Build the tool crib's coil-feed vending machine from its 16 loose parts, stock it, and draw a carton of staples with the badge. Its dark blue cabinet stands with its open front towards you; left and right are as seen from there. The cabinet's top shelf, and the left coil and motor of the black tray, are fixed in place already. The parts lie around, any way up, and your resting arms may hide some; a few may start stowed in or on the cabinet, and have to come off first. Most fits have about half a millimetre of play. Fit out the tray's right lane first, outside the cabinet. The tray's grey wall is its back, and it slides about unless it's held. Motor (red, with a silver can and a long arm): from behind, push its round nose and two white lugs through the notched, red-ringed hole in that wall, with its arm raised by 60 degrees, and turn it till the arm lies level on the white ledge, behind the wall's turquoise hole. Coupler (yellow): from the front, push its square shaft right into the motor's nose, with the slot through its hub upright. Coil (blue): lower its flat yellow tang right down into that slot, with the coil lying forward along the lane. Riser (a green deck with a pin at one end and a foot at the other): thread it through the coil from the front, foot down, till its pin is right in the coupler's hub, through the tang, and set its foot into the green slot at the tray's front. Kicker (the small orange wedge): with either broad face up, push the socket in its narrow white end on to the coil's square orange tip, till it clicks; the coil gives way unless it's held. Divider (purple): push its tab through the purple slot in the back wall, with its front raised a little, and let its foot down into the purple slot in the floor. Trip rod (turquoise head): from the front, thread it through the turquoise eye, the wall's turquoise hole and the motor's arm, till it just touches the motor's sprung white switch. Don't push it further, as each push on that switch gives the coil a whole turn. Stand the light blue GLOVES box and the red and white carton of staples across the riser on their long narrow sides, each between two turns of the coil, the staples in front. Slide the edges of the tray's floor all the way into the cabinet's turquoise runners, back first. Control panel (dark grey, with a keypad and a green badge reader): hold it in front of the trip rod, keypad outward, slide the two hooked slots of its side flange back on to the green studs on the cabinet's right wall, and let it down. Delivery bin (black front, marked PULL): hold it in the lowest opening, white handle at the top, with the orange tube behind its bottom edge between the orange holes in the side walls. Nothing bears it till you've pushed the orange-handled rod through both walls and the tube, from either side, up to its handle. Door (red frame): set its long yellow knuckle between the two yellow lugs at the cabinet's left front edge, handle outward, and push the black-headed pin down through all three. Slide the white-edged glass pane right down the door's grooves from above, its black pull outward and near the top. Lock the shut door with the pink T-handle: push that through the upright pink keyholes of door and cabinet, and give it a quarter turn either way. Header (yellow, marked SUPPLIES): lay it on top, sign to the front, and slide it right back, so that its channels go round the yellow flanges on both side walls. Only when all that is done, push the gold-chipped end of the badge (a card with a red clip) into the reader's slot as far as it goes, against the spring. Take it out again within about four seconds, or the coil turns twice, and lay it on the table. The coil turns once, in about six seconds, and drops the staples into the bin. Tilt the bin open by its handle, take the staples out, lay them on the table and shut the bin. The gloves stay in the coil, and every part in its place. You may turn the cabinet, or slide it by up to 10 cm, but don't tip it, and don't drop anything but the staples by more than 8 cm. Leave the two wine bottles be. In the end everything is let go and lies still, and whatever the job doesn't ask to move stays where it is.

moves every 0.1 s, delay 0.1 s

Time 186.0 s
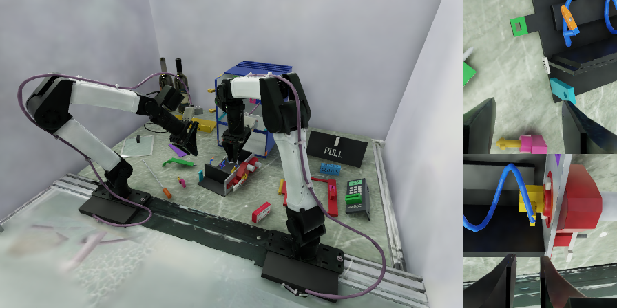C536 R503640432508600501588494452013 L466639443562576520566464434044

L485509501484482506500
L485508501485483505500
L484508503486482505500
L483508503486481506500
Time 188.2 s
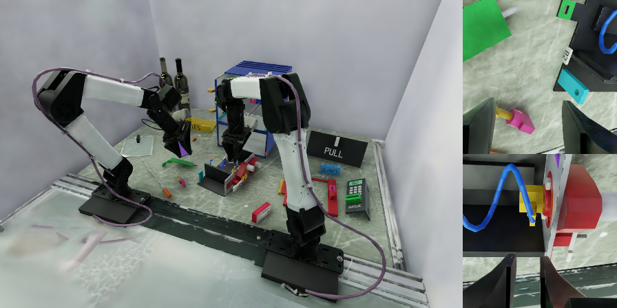C536 R503640432508600501588494452013 L458642446547587516587457477044

L486503504485478503500
L486503501484477503500
L486503501483477503500
L487503500483476504500
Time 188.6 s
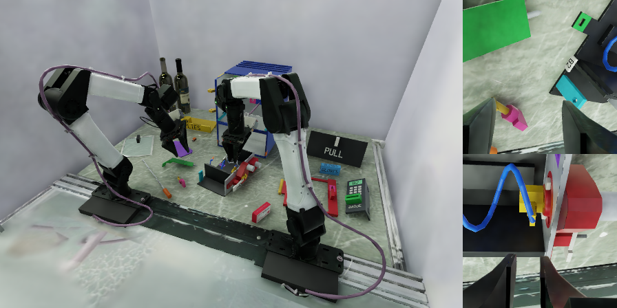C536 R503640432508600501588494452013 L454642449542590514591458501044

L487503500483476504500
L487503499483476504500
L486503499483476504500
L486503499483476504500
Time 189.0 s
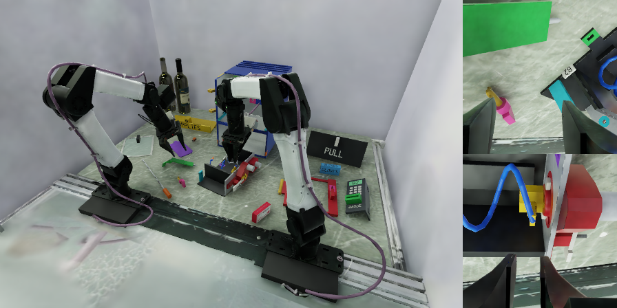C536 R503640432508600501588494452013 L451643450536593510588463528044

L486503498483476504500
L486503498483475504500
L486503497483475504500
L486503497483475505500
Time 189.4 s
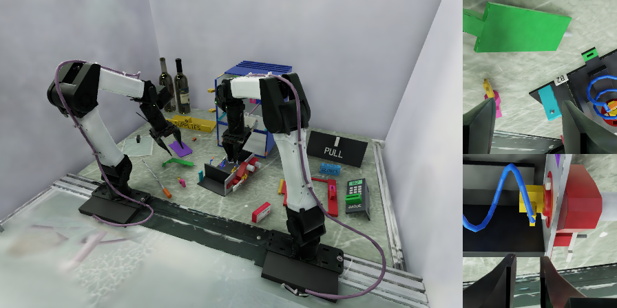C536 R503640432508600501588494452013 L447643452532595505579471553044

L486503497483475505500
L486503497482475505500
L486504496482475505500
L486504495482475505500
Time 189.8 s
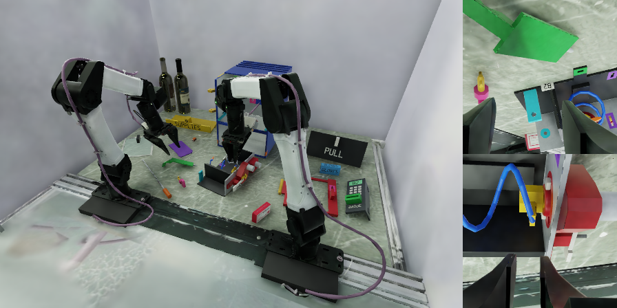C536 R503640432508600501588494452013 L443644454528596499565482574044

L486504495482476505500
L485503495482475505500
L485503495482475505500
L485504493482475506500
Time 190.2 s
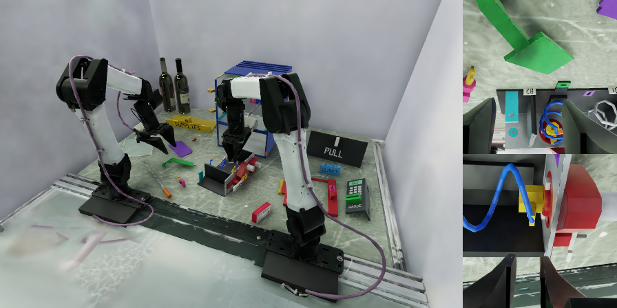C536 R503640431508600501588493452013 L439645455526596492545495589044

L485504492482476506500
L486504492482476506500
L487504491483478505500
L489504491485482504500
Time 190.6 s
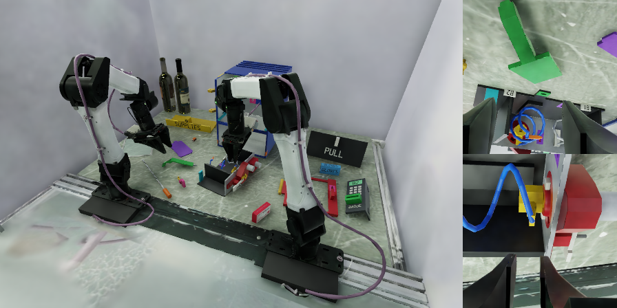C536 R503640431508600501588493452013 L435646457525596486523508597044

L490504490486484504500
L491504490486486504500
L491505490486486504500
L492505489487488504500
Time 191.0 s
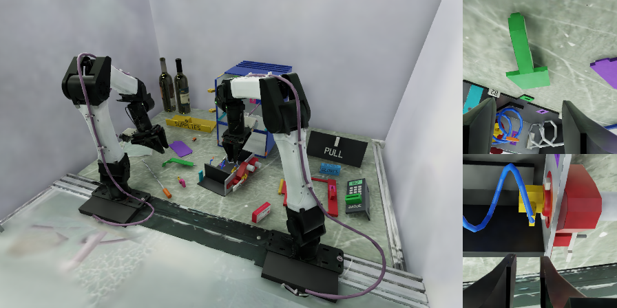C536 R503640431508600501588493452013 L432647457525595481507517598044

L494503488490491503500
L497501488492495502500
L498500488493497501500
L499500487493498501500
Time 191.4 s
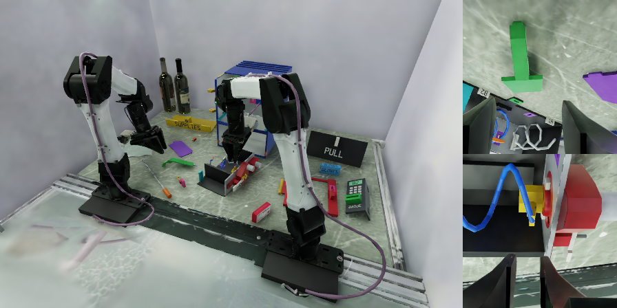C536 R503640431508600501588493452013 L431648457525595479499522598044

L499500487494499501500
L499500489494499501500
L499501491496500500500
L499501493
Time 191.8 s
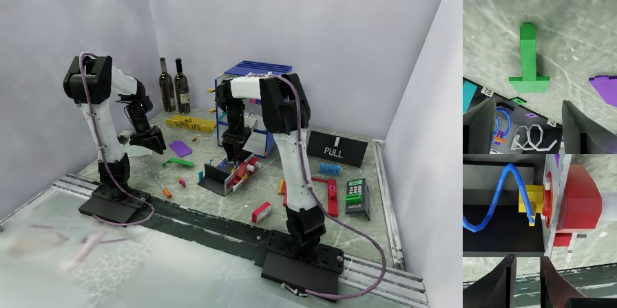C536 R503640431508600501588493452013 L430648456524594476497525597044

L500502496
L500502497
L500502498
L500502498
L500502498
L500502498
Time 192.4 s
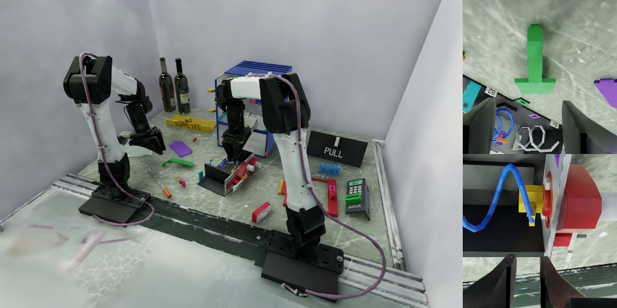C536 R503640431508600501588493452013 L430648455524594475497527596044

hold
hold
hold
hold
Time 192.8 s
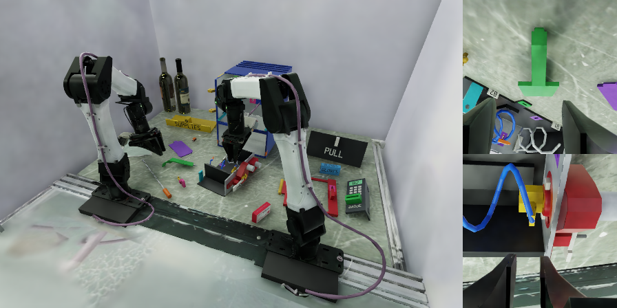C536 R503640431508600501588493452013 L430648454524593474497528596044

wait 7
L502509501
L504516501500499499500
L505521500
L505516502
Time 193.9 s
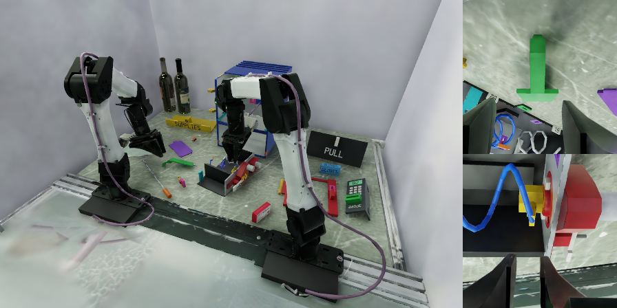C536 R503640431508600501588493452013 L430651453524593473497528596044

L506513503
L506510502
L506510500
L506507500
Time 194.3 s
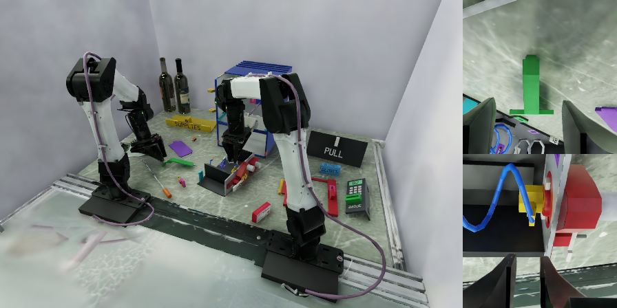C536 R503640431508600501588493452013 L431655453525593474497528596044

L506507501
L507507500
L507509498
L507509498
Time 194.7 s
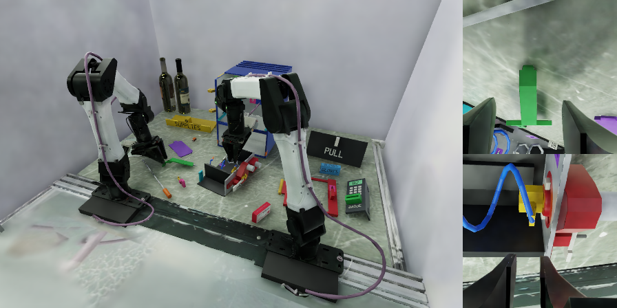C536 R503640431508600501588493452013 L431658453525593474497527596044

L506506499
L506503501
L505501501
L505500500
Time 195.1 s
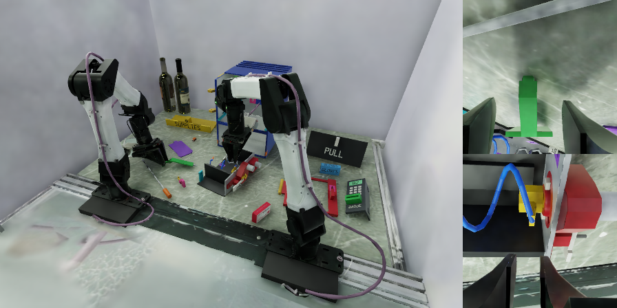C536 R503640431508600501588493452013 L431660452525593474497527596044

L505500500
L505500499
L504500499
L502500500
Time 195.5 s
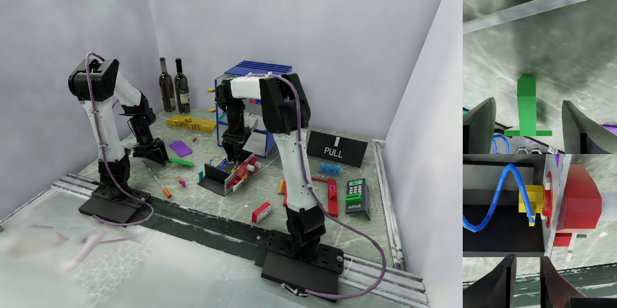C536 R503640431508600501588493452013 L432660453525593475497527596044

hold
hold
L500500500499500500460
L500500500500500500460
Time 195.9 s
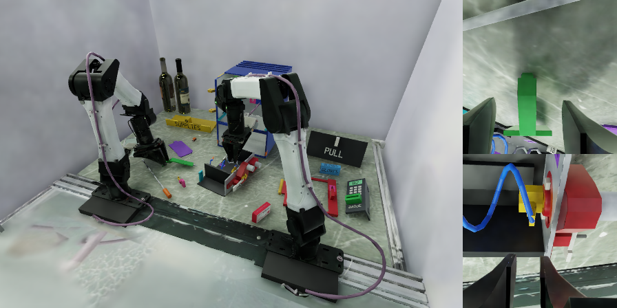C536 R503640431508600501588493452013 L433660452526593474496528596038

L500500500500500500468
L500499500500501500489
L500499500500501500489
L500499500500501500489
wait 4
R499501499501493501500 L499487500
R498501497502485502500 L499475501
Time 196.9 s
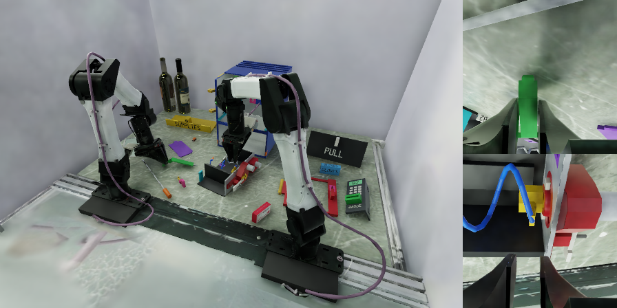C536 R503640431508600501588493452013 L433660452526593474496528596012

R496501496503478502527 L506475506503507497490
R494498498505473503527 L513479511507513494490
R493493500507471505520 L519488512508519491490
R494491501508471506500 L522492512508522489490
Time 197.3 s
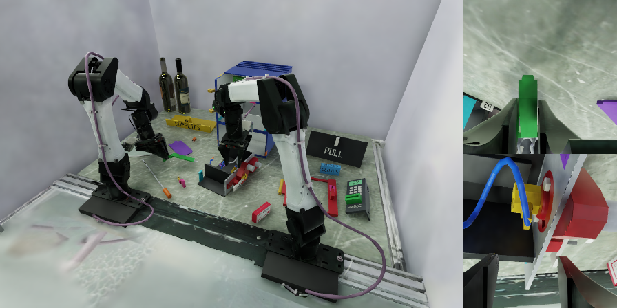C536 R503643429508600500595492469039 L435655455526593475503525597012

R494488502509471506500 L523495515508524488490
R493486502510471507500 L524496517510524487490
R491487502509470507500 L525496519511525486490
R491488502509470507500 L525496521512524485490
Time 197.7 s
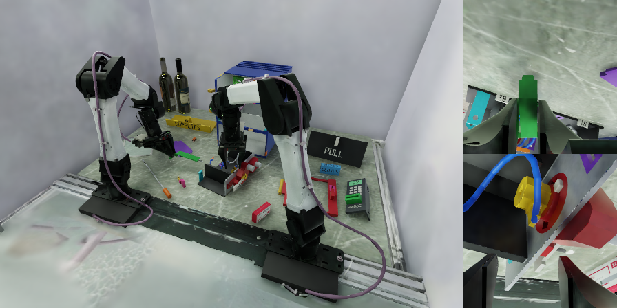C536 R502644427506600504600494494039 L441654458528592473526520594012

R490489503508471508500 L524496521512524486490
R491489503508473508500 L522496520512522486490
R491488503507477507500 L519496517511518488490
R490488503508476508500 L513496513508512491490
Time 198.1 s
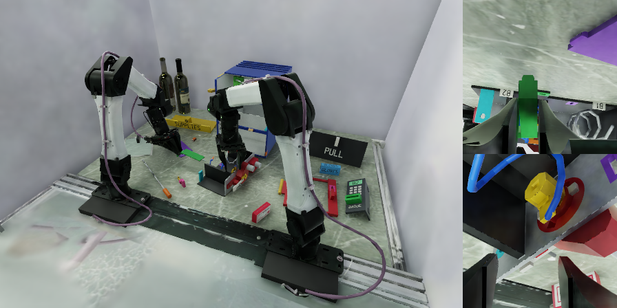C536 R502644425502600508598497519039 L447654462532591473548509587012

R489488503508475508500 L508496510506507494490
R489489501508472508500 L506496508505504495490
R488488502509471508500 L505496508504502496490
R488488502509470509500 L505497507504501496490
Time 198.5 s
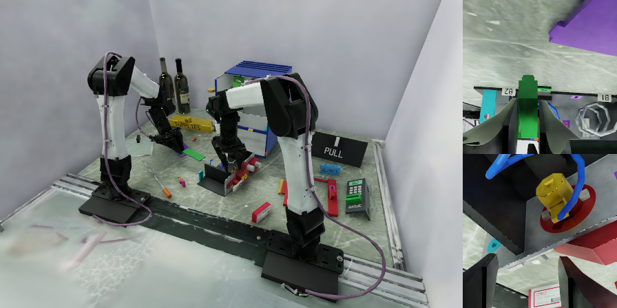C536 R501644424497600510591498540039 L449654463534590473555504584012

R488488502508470509500 L505497507503501497490
R487488503508470509500 L504497507503501497490
R487489503508469509500 L503498506503500498490
R486490501508469509500 L502499503
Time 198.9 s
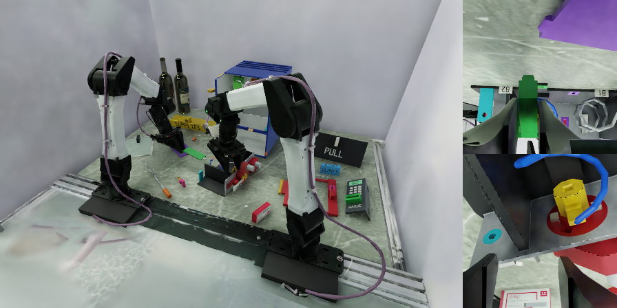C536 R500644422492599511578500563039 L450653464536590475556501583012

R486489501508469509500
R487488503508477509500
R488487505507485508500
R489488506506491508500 L499500498
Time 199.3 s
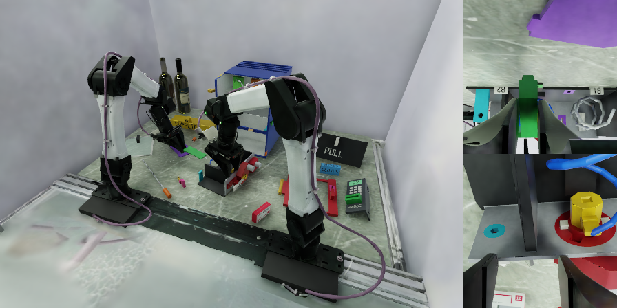C536 R499645421487599510560500580039 L450653465537590477556499583012

R490488506505494507500 L499500498
R490488505504496507500 L499500498
R490488505504497507500 L499500498
R491489504504498506500 L499500498
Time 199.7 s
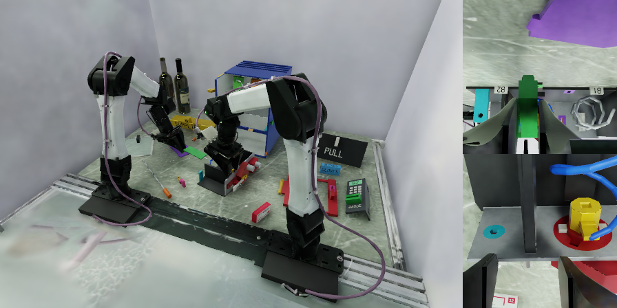C536 R498644421484598511556500583039 L450653465537590477556499583012

R494492504503499505500 L499500498
R496496502 L499500498
hold
R501502500
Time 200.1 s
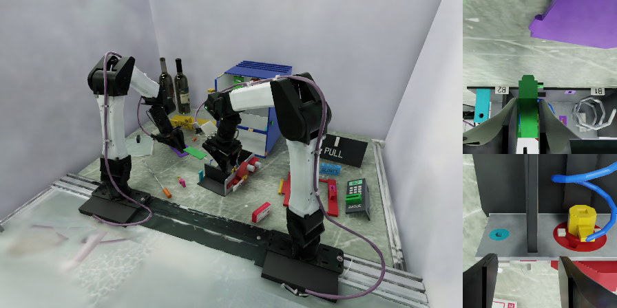C536 R496641422479597514555500584039 L450654465537590476556499583012

R501502500
R502502500
R502502500
R502502500
R502502500
R501502500
R501502500
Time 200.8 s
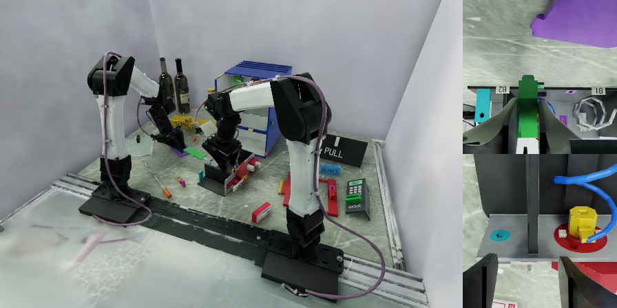C536 R496641422478597514555500584039 L450653465537590476556499583012

R501502500
R501502500
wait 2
R500509502
R499515504
R498520505
R497516505
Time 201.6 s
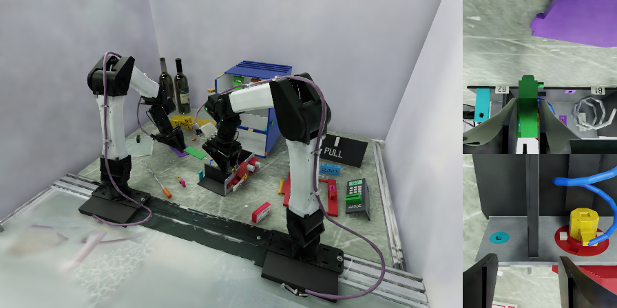C536 R496643422479597514555500584039 L450653465537590476555499583012

R496514505
R496511505
R496511504
R498510503
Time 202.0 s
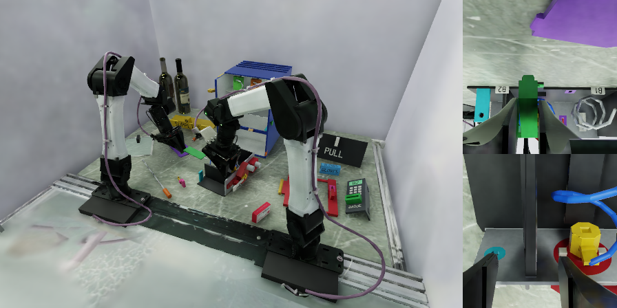C536 R495647423479597514555500584039 L450653465537590476555499583012

R498509503
R498510503
R497511503
R498511502
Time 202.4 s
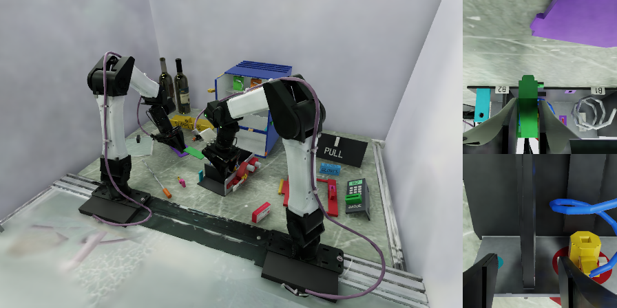C536 R495649424479597514555500584039 L450653465537590476555499583012

R498508502
R498505502
R499503501
R499503501
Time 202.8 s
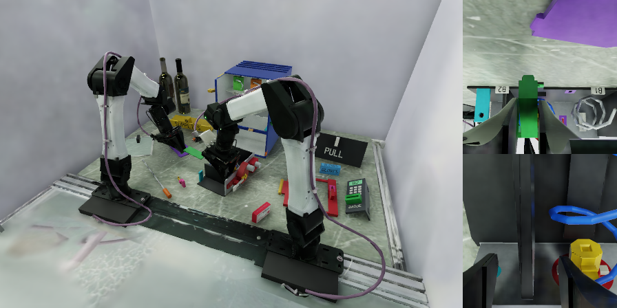C536 R495651424479597514555500584039 L450653465537590476555499583012

R499503501
R500503500
hold
hold
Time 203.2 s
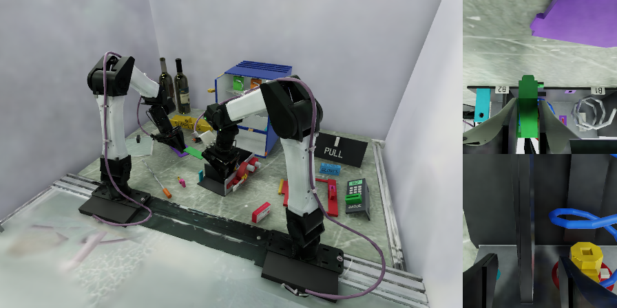C536 R495652424479597513555500584039 L450653465537590476555499583012

hold
R500500500501500500461
R500500500501500500461
R500500500501500500475
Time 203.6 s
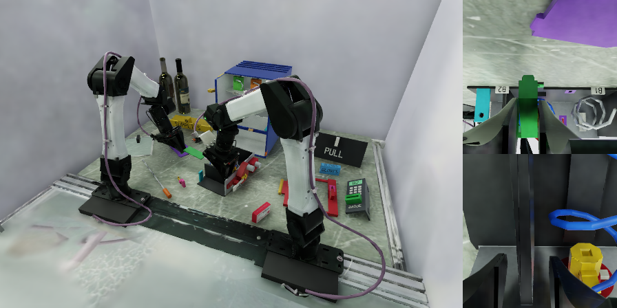C536 R495652424479597514555500584017 L450653465537590476555499583012

R500499500501500500494
R500499500501500500493
R500499500501500500493
hold
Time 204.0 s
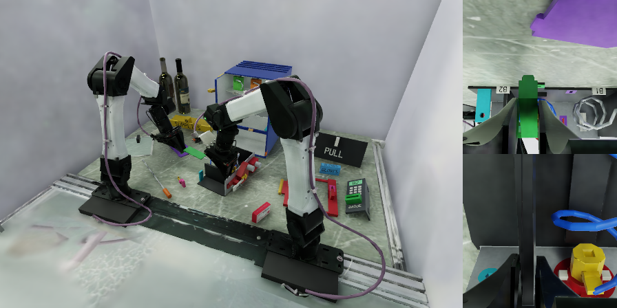C536 R495652424479597514555500584008 L450653465537590476555499583012

hold
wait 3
R500501500
R500503500
R500503500
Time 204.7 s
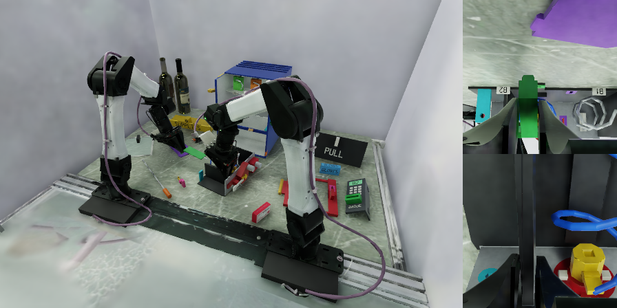C536 R495652424478597514555500584008 L450653465537590476555499583012

R500503500
R500503500
R500504500
R500503500
R500503500
R499503500
R499503500
R499503500 L503502500
R500504500 L505504499
R500503500 L507505499
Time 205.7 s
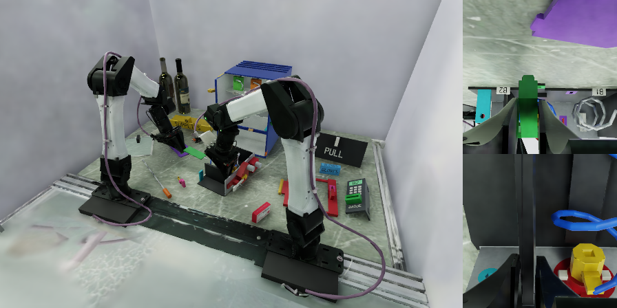C536 R495652424478597514555500584008 L450653465537590476555499583012

R499503500 L509507499
R499503500 L511508501502500499490
R500503500 L511509502
R500503500 L509508503
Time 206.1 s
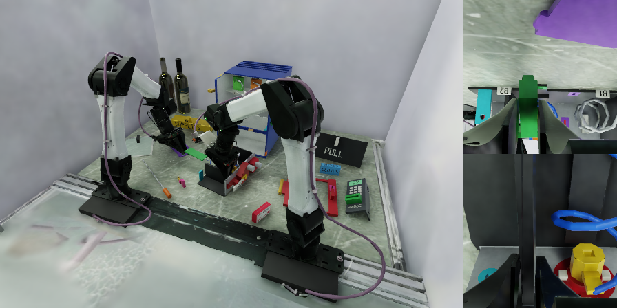C536 R495652424478597514555500584008 L452654463536590475556501583012

R500503500 L507505505
R500503500 L506504506
R499503500 L505503505
R499503500 L504503504
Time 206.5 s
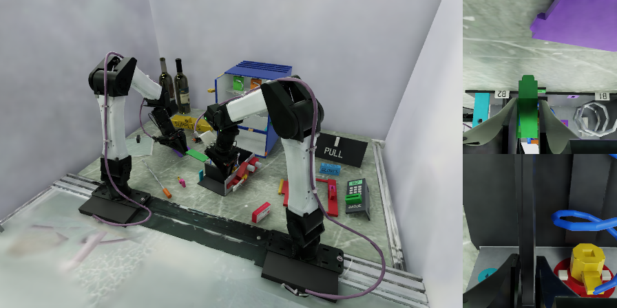C536 R495652424478597514555500584008 L452655463536590476555500583012

R500504500 L504503504
R500503500 L504503503
R500503500 L503503502
R499503500 L502502501
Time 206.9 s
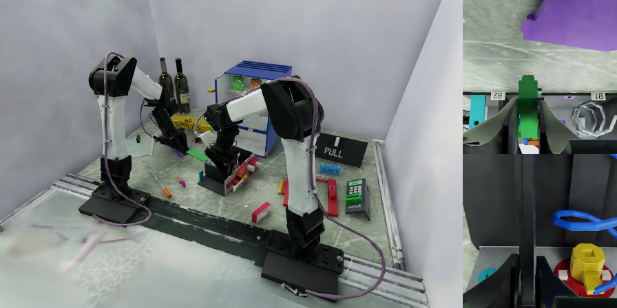C536 R495652424478597514555500584008 L453655464537590478555498583012

R500503500 L501502500
R500503500 L501502499
R500503500
R500503500
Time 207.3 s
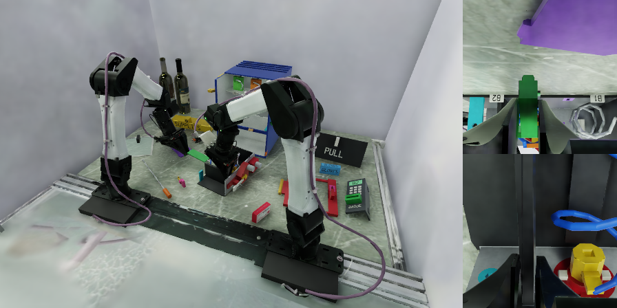C536 R495652424478597514555500584008 L453656464536590478555498583012

R499503500
R499503500
R500503500 L509500493
R500503500 L519502487
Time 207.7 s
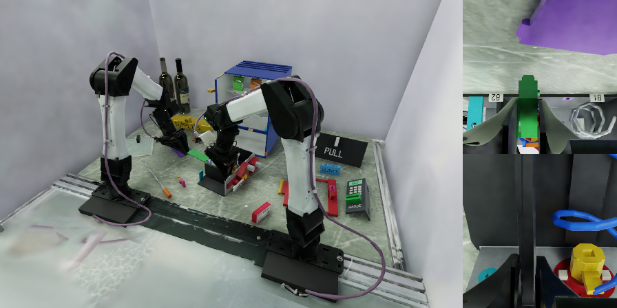C536 R495652424478597514555500584008 L454656464537590478555498583012

R500503500 L527502481500501499490
R500503500 L530500481
R500503500 L528496487502498498490
R500503500 L525494492503497497490
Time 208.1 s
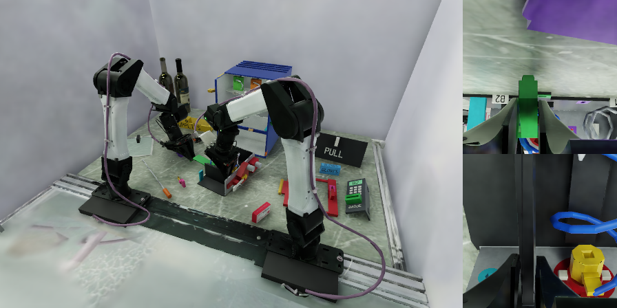C536 R495652424478597514555500583008 L461659457535590474558501581012

R499503501 L525490492502496496490
R499503500 L518490494502498496490
R499503500 L513491498502497497490
R499503500 L511491501503497497490
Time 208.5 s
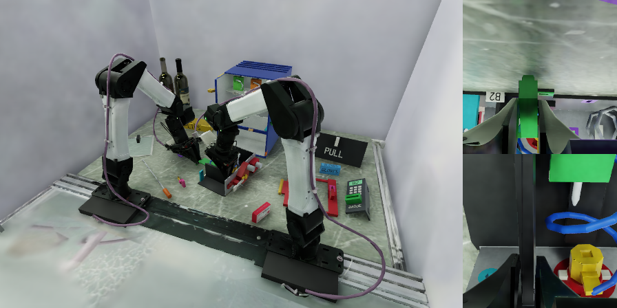C536 R495652424479597515556500583008 L467659453536589473557502582012

R499503500 L511492499503498498490
R499503500 L511491498503499498490
R499503501 L510491499503499498490
R499503500 L510491499504499497490
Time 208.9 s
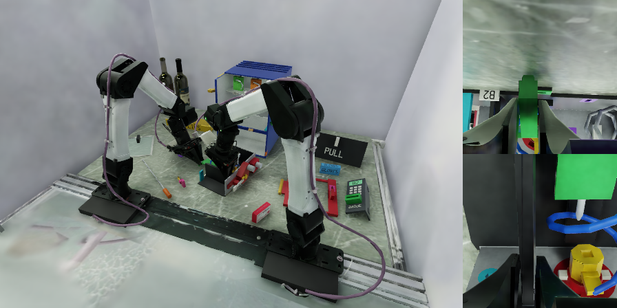C536 R495652424479597515556500583008 L469660452536589473556502583012

R499503500 L509491500504499497490
R499503500 L507491501504499497490
R499503500 L505490503503499497490
R499503500 L503491504503499498490
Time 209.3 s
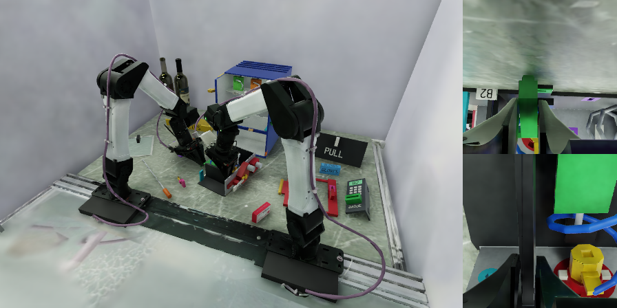C536 R495652424479597515556500583008 L471660451536589473556502583012

R499503500 L502491504503499498490
R499503500 L502491504503500498490
R499503500 L502491504504500498490
R499503500 L502492503503500498490
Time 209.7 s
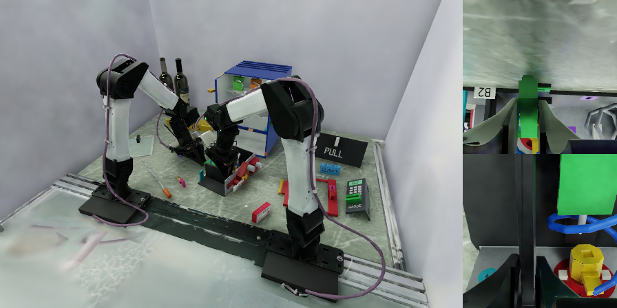C536 R495652424479597515556500583008 L472659451537589474556502583012

R499503500 L501494502503500498490
R499503500 L500498501
R499503500 L500501500
R499503500
